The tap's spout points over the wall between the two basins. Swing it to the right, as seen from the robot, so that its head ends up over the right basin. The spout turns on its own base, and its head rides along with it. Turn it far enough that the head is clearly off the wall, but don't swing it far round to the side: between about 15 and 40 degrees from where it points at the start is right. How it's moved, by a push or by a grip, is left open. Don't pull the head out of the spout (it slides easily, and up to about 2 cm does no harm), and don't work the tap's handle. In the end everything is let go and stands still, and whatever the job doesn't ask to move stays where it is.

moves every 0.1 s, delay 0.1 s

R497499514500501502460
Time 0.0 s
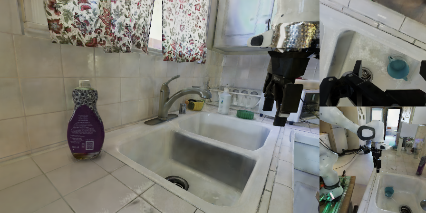C513 R577528356508598516473518405087e679431300

R493498527500502504460
R489497541500503506460
R487497551500503507460
R486497554500503507460
R485497554501502507460
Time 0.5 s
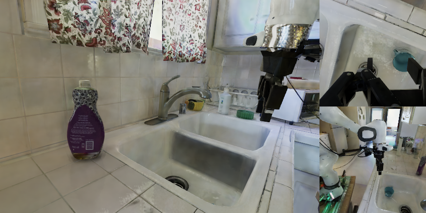C513 R575527367501599515466514407046e676430302

R484497554501502507460
R484497552501502506464
R484498553501502506474
R483498553501502507483
R483499552500502507493
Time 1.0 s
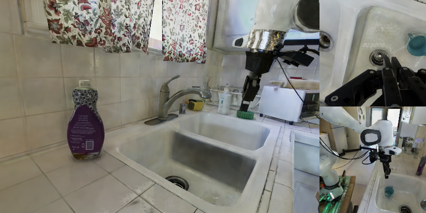C513 R571526383494599516461512409004e670428307

R482499551500502507500
R481499551499502508500
R481499550499502508500
R480500551500502508500
R480500552500502508500
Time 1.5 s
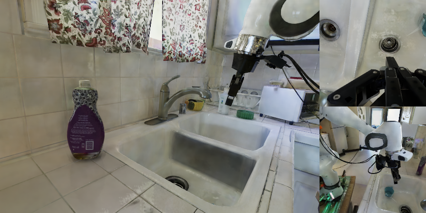C513 R565526402485598516455508411000e661428315

R479501551500502507500
R479502551500502507500
R479503548500502507500
R480503544501502506500
R482503538501501505500
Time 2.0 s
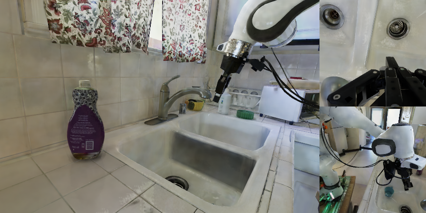C513 R559527417477596516451503413000e652429323

R486502528501500504500
R488502523501500504500
R489501520501500504500
R490501519501500503500
R491501517501500503500
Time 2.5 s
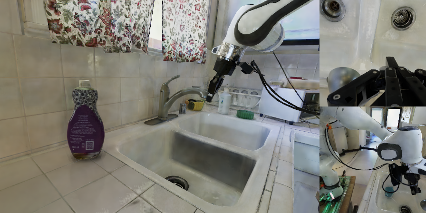C513 R555528423474595517449501414000e646430327

R492501517501500503500
R492502516501499503500
R493502516501499503500
R493501515
R495500513
